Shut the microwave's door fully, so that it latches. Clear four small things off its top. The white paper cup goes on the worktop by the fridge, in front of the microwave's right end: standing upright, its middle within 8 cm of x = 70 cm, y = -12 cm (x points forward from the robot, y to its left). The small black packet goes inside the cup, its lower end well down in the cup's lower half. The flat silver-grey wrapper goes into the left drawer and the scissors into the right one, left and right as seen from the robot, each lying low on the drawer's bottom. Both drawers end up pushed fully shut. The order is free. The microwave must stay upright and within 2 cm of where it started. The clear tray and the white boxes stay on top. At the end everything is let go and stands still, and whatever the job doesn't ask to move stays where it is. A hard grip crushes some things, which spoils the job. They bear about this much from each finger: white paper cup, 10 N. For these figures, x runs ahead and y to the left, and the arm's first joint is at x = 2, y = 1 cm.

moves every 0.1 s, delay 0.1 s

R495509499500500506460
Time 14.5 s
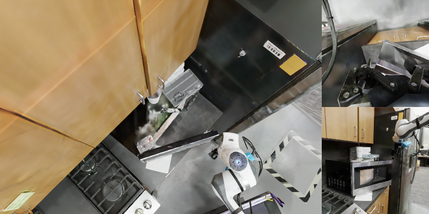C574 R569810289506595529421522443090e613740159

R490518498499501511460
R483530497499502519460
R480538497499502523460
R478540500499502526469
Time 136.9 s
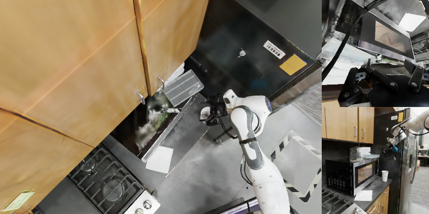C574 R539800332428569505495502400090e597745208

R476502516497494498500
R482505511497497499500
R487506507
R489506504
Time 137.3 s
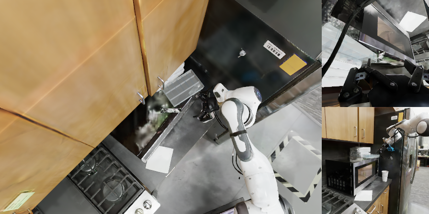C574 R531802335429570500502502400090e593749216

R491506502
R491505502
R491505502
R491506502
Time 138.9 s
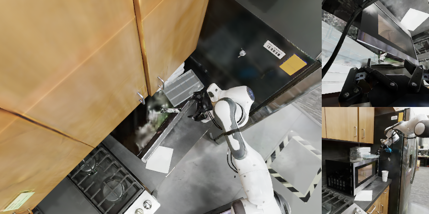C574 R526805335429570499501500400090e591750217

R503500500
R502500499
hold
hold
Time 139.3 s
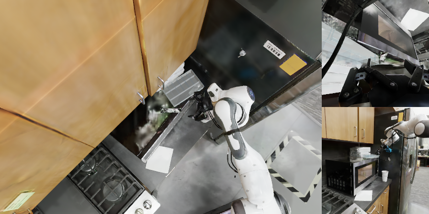C574 R527805336429571500500500400090e590750217

hold
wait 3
R501500499500499500460
R501500499500499500460
R495506499500499500460
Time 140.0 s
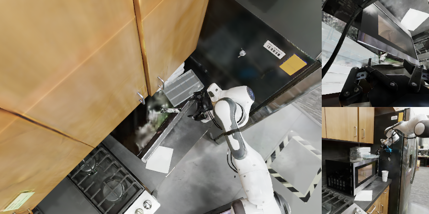C574 R526805336429571500500500400077e590750217

R490513499500499500469
R486518499500499500479
R483521500500500500489
R482518501
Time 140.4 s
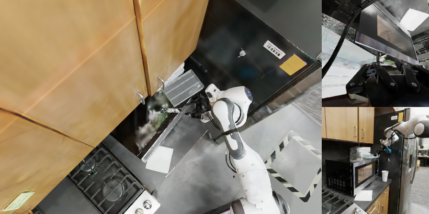C574 R524808335430571498501498400046e589751218

R482514501
R486508501
R487504501
R488502501
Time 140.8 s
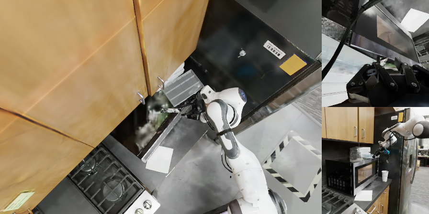C574 R520812334431572498501499400046e587751218

R488501501
R487502501
R486503500
R487503501
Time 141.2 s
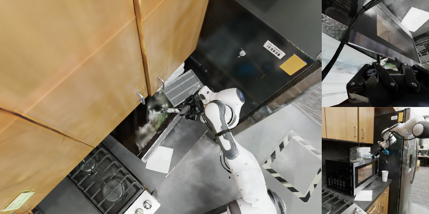C574 R518812334431572498502499400046e587752218

R489502501
R492501502
R494500502
R495500502
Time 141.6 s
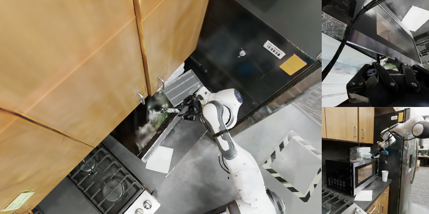C574 R516813334431572498502499400046e586752218

R496500502
R496500502
R496500501
R498500501
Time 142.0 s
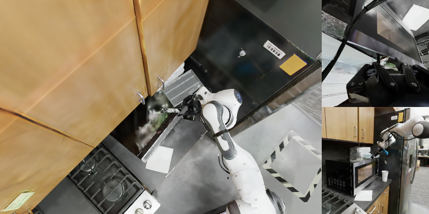C574 R515813334430571499501499400046e586752218

hold
hold
R502499500
hold
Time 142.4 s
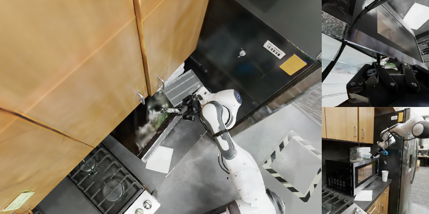C574 R515813334429571499500499400046e586752218

hold
hold
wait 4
R500499499501499500460
R500499499501499500460
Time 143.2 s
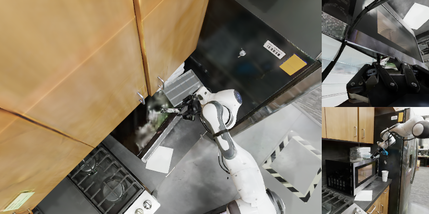C574 R515813334429571499500499400043e586752218

R500499499501499500460
R500499500500499500467
R501500500500499500475
R501500500500499500475
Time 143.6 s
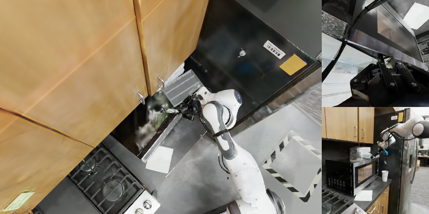C574 R515813334429571499500499400026e587751218

R503487497500499500475
R505473495
R513466488
R521463481
R530470472500499495490
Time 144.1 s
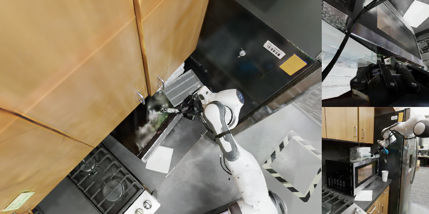C574 R516805333428569500502502400026e589749215

R535477464501498492490
R531485464501498492490
R523488463503495488490
R517491464505492485490
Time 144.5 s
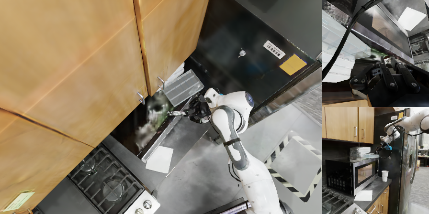C574 R525797325432574501506506400026e594745208

R511492467508490481490
R507491471509489480490
R506492475510489479490
R505492478510489479490
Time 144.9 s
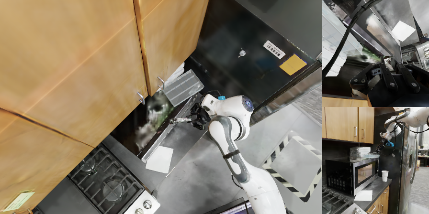C574 R527794317447585502520515403025e596742201

R507495483511489479490
R508497487511490479490
R511501493511490479490
R513504498511490479490
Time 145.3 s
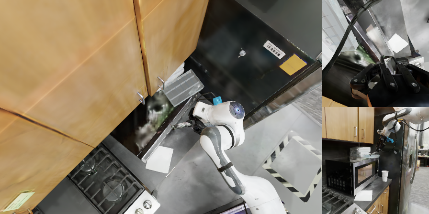C574 R528792312464593507536521409025e597741197

R517509504512489479490
R519512509512488479490
R522516515513488480490
R523519520514488480490
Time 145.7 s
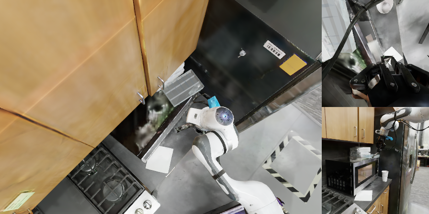C574 R532795313483597515551522417025e596740196

R526524525514487480490
R528527527514487480490
R529530530513487481490
R529531532512488482490
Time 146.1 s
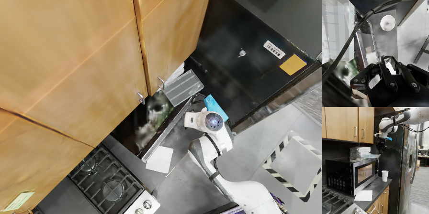C574 R540802320500596527566520427025e596740196

R523526528510491486490
R524526530510491486490
R527526533510491485490
R525523531509492487490
